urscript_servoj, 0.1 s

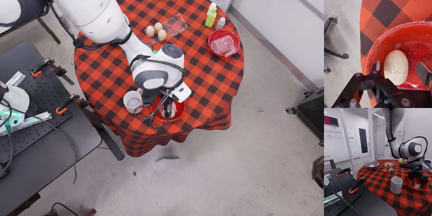R joints -14 58 -20 -102 -3 153 15, 481 -372 41, -21 -23 -95, 58 75 -31, 64. Camera 302 -533 882, 20 21 -96, 77 -63 2
servoj([-0.2375, 1.0037, -0.3536, -1.7833, -0.0510, 2.6655, 0.2546])
rq_move(69)

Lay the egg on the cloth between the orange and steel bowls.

servoj([-0.2539, 1.0595, -0.3493, -1.7388, -0.0492, 2.7037, 0.2548])
rq_move(70)
